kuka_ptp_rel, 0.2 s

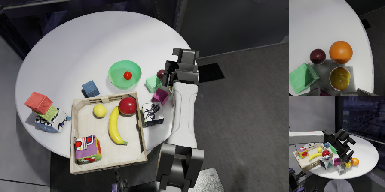R joints -24 135 129 -44 -2 1, 531 -233 94, 60 -23 -77, -41 -91 -4, 74. Camera 150 1 766, 47 -12 -88, -25 -97 0

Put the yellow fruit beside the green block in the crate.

PTP_REL {A1 0.13, A2 3.62, A3 3.05, A4 -0.15, A5 0.74, A6 0.20}
